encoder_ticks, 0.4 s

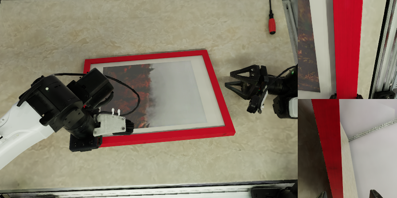R joints -4 127 43 73 -83 -80, 367 -260 81, 19 98 -3, 37 -5 93, 50. L joints -45 104 91 -82 15 41, 190 147 151, -25 -12 -96, -96 -6 26, 21. Camera 141 9 758, 25 -1 -97, -4 -100 0
2001,3489,2534,2878,1098,1142,50,1539,3229,3083,1110,2222,2519,21

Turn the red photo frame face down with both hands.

2009,3501,2528,2848,1092,1130,50,1543,3231,3092,1053,2269,2534,7
